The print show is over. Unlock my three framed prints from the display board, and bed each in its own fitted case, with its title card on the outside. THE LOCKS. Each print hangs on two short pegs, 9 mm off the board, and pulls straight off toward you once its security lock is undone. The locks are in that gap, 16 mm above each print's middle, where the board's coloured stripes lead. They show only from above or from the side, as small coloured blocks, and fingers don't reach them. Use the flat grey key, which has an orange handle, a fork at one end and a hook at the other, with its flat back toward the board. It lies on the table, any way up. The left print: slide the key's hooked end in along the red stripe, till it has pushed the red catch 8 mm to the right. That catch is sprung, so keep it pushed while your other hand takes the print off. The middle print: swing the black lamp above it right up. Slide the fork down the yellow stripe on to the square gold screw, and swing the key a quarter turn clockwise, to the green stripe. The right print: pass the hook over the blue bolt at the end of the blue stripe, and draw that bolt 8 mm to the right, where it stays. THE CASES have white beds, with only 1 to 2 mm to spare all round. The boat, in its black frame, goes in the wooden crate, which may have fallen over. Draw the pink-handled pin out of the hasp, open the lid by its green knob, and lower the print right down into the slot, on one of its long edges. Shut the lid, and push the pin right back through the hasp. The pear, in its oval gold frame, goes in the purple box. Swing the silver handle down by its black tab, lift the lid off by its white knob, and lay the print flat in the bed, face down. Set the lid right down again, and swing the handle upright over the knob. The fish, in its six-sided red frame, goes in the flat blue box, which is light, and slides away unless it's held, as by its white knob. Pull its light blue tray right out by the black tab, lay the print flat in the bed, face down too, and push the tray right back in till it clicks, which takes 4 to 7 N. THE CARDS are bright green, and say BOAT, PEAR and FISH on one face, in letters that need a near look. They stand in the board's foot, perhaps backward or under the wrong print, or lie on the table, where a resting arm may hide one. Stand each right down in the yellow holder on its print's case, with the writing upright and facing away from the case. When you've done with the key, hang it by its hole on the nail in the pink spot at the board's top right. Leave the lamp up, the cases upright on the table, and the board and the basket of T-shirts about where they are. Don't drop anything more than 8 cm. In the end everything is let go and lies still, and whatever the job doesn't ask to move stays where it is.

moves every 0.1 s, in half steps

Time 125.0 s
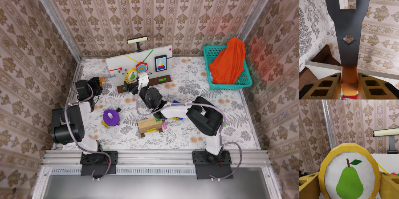C561 R474668379445482582581513557067 L419703397513537592488408538018

R544460465507482510490 L478508471473494497490
R543456462509480510490 L479512469470494498490
R543462458507478510490 L480518465467494496490
R551464448506476507490 L481518463465494495490
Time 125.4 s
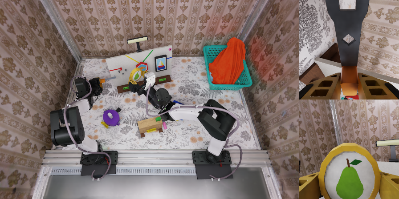C561 R480660372439475575574515565067 L419705396514548587486414550018

R541466461506482507490 L480512465473494497490
R543462458507480510490 L481512463471494496490
R543470453506478507490 L482514461468494494490
R552474447506476507490 L482514461466494494490
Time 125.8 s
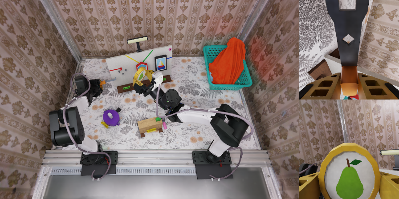C561 R486651365433468567566517573067 L419707394515558580484421560018

R541478461505482504490 L481510463471494496490
R541476457504480506490 L483520460468494494490
R541482452504476506490 L485526456464494493490
R551484444504472506490 L485528454460494491490
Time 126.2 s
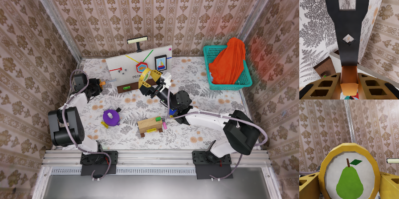C561 R493643358429461559557517580067 L420706393516565574483428567018

R538490458503480503490 L484530458466494494490
R540488454505478504490 L485540454460494491490
R540492450505476504490 L487544450457494489490
R549494443504472506490 L490542449455494489490
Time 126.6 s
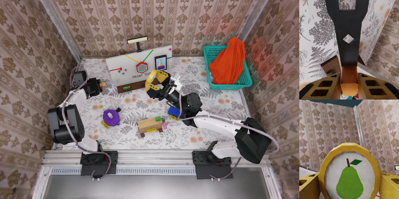C561 R499637351425455549547517587067 L420709392518573566481437575018

R539496456502478505490 L489534451462494492490
R520504474502486501490 L491538446455494489490
R506522492497492497490 L494544440447494487490
R500536504494498493490 L495546437438494486490
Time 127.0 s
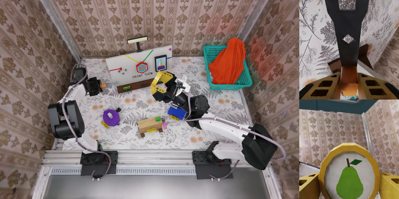C561 R503632345424450541539515591067 L420711391521581555480449584018

R501536507492500492490 L497550429433494483490
R502536510492502492490 L501550419429494482490
R502536510492502492490 L503550414427494481490
R502530510494502493490 L505546410426492480490
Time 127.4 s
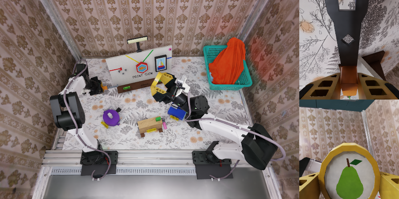C561 R503635345423452541539516591067 L421717389525590535477470593018

R501518507 L506542407425492482490
R500510504 L504536412438492486490
R499506502 L502532418453494488490
R499506502 L499528423465494491490
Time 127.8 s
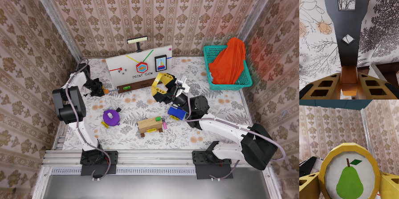C561 R503636346423453542539516591067 L422721386529594519476488596018

R499504502 L497526433471494491490
R499504502 L495540437473494492490
R499504502 L495552437473494492490
L494552438475494493490
